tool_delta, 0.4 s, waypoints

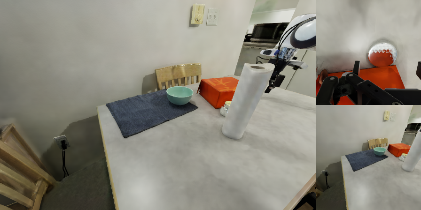R 569 294 650, -20 98 -1, 0 -1 -100, 88. Camera 373, -1 51 86, 100 2 0

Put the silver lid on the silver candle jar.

R491494507501497499500
